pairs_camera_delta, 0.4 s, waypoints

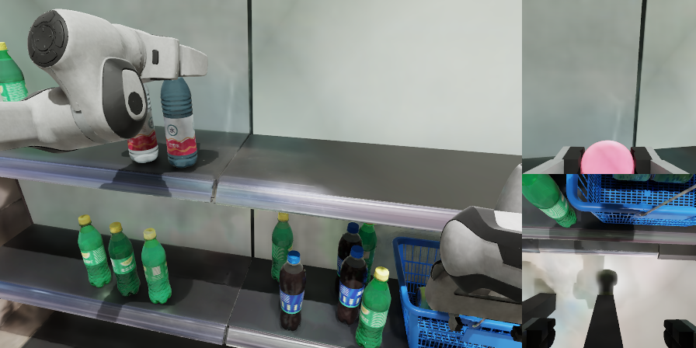R 361 247 546, 0 90 44, 98 9 -19, 78. L -178 -217 686, 31 -18 93, 95 14 -29, 33. Camera 774, 0 -89 -45

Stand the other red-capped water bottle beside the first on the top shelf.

L: position x=+2 y=+0 z=-1 rotation rx=-0.1 ry=-0.2 rz=-0.2 grip=-4
